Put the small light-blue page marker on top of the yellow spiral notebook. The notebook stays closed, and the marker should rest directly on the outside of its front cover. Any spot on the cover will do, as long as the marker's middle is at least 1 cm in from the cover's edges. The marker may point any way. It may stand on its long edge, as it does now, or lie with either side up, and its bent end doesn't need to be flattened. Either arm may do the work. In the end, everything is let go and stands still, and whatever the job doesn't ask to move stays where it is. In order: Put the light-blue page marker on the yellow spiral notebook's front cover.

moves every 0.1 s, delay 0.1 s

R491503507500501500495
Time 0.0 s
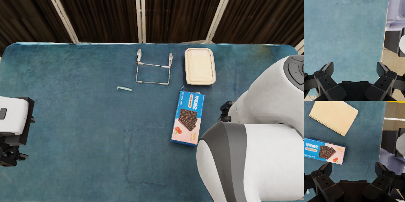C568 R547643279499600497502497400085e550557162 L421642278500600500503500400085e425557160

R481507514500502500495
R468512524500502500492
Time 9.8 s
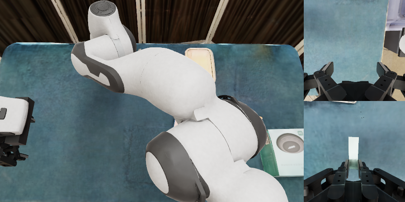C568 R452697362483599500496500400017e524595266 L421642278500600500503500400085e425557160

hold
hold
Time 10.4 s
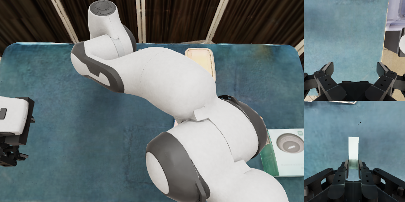C568 R452693362483599501496501400017e524593265 L421642278500600500503500400085e425557160

R510459493
R529467485
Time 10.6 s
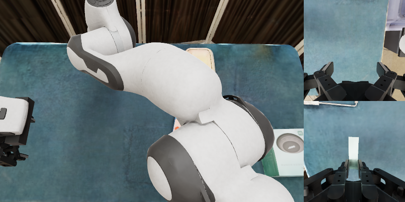C568 R454684362483599501496501400017e526588263 L421642278500600500503500400085e425557160

R544475478
R556486472
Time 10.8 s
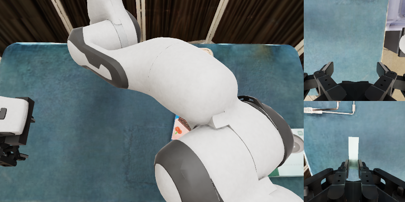C568 R463678358484599500496500400017e531580258 L421642278500600500503500400085e425557160

R556489471
R555494470
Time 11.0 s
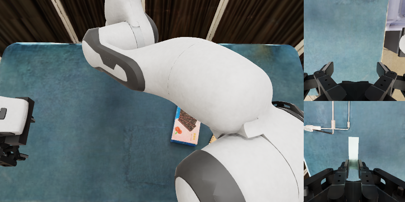C568 R475676352484599500496500400017e536572252 L421642278500600500503500400085e425557160

R555496471
R556497471
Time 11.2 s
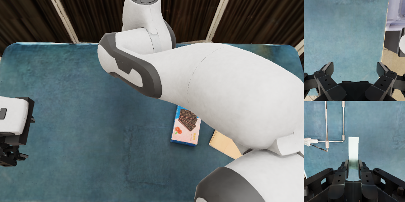C568 R488675347484599500496500400017e541566245 L421642278500600500503500400085e425557160

R556498471
R556498471501501501490
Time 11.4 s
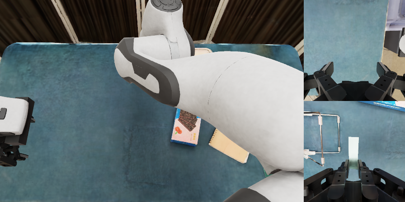C568 R500674341484599500496500400017e544561239 L421642278500600500503500400085e425557160

R556499472
R556500471
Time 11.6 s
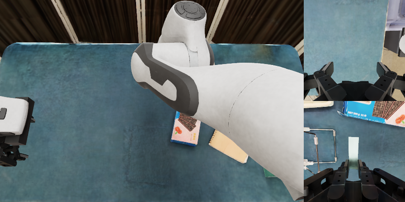C568 R512674335483599501495501400017e546557232 L421642278500600500503500400085e425557160

R556500472
R556501473
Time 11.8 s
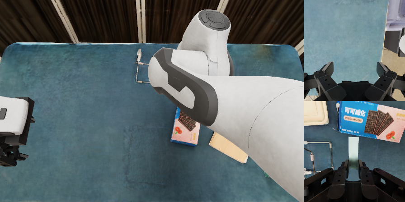C568 R524674330483599501495500400017e548554226 L421642278500600500503500400085e425557160

R556502473
R556504472
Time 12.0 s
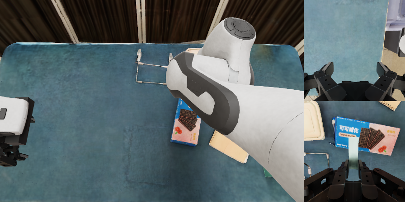C568 R536674324483599501495500400017e549553221 L421642278500600500503500400085e425557160

R556504472
R555507473
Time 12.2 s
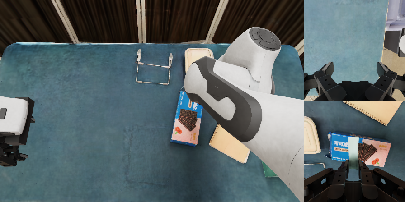C568 R549675318483599501495500400017e550551216 L421642278500600500503500400085e425557160

R555509474
R554515475
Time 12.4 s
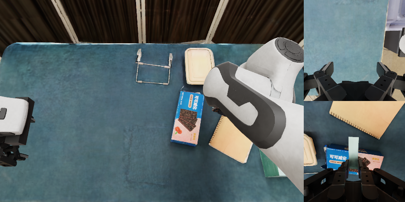C568 R561677313483599501495500400017e552551214 L421642278500600500503500400085e425557160

R553519475
R537535482
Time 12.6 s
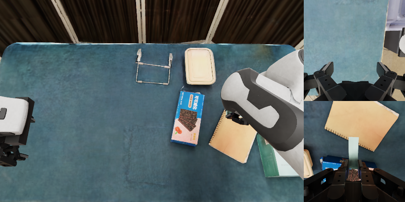C568 R572681307483599501495500400017e554551214 L421642278500600500503500400085e425557160

R522549490
R506554499
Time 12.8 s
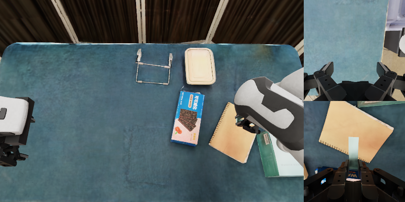C568 R577690304483598501495500400017e557553219 L421642278500600500503500400085e425557160

R502548502
R499535503
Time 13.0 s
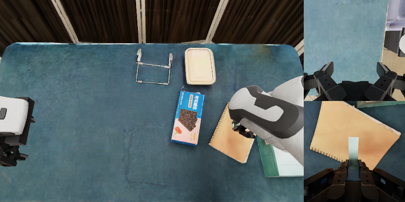C568 R578701304483599501495500400017e560556227 L421642278500600500503500400085e425557160

R498530503
R499522502
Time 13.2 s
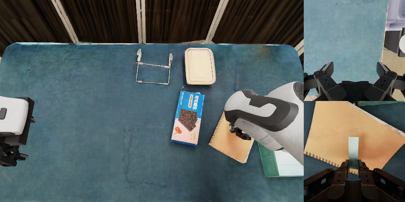C568 R578707304483599501495500400017e562558232 L421642278500600500503500400085e425557160

R500515502
R499507502
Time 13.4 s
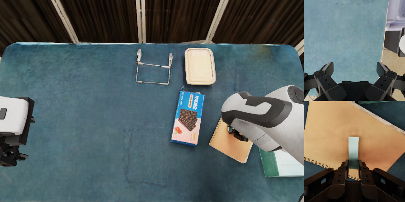C568 R578711304483599501495500400017e563560235 L421642278500600500503500400085e425557160

R499503502
R499502501
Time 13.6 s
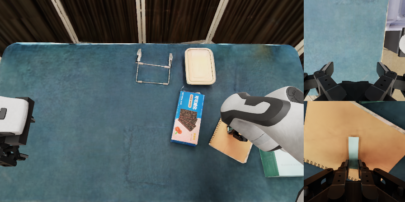C568 R578711304483599501495500400017e563560236 L421642278500600500503500400085e425557160

hold
hold
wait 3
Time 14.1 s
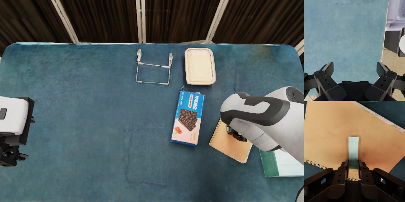C568 R578712304483599501495501400017e563560236 L421642278500600500503500400085e425557160

hold
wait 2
R500499500500500500514
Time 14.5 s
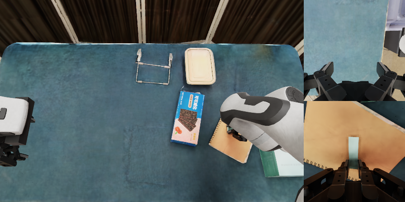C568 R578712304483598502495501400017e563560236 L421642278500600500503500400085e425557160

R500499500500500500513
R500492500500500500523
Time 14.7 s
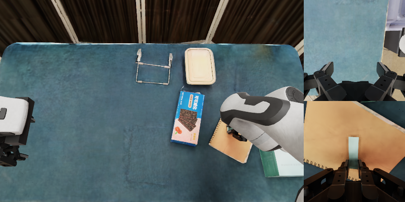C568 R578712305483598502495501400024e563560236 L421642278500600500503500400085e425557160

R500486500500500500516
R500473499499500500527
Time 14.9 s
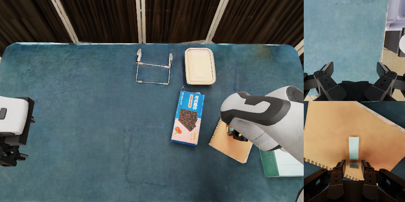C568 R578709305483598502495501400040e563559234 L421642278500600500503500400085e425557160

R500467497499500500520
R499459492499500500538
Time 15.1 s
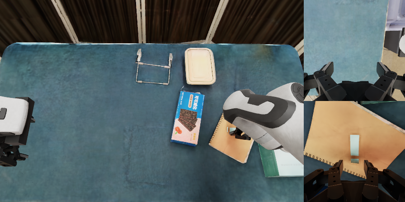C568 R578703305482598502495501400051e561557229 L421642278500600500503500400085e425557160

R497456488500500500529
R496460477499500499525
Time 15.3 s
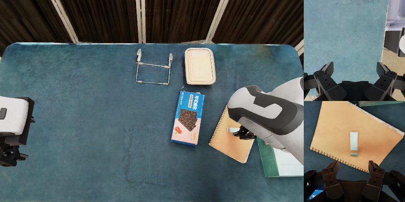C568 R578694303482598502495501400069e557553221 L421642278500600500503500400085e425557160

R494466470499500499516
R494477469499500499507
